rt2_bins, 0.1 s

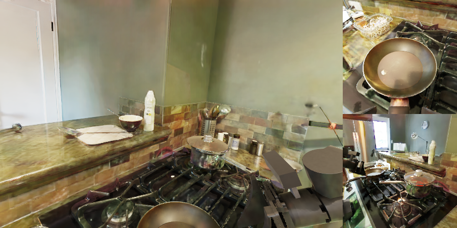R 192 159 126, 77 39 -49, 44 -90 -2, 74. Camera 150 488 432, 61 -77 -20, -77 -64 8

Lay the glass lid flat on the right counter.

0 133 120 135 127 130 122 1
